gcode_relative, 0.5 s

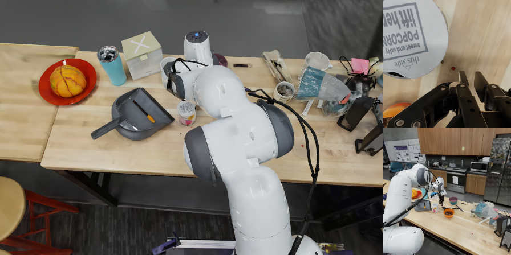R 656 154 56, -1 -1 -100, 99 15 -1, 17. Camera 24 171 1027, 45 1 -90, -1 -100 -1

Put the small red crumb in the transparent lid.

G91 G1 X-14.7 Y-2.9 Z-17.7 A-0.1 B-0.1 C0.0 S17.6
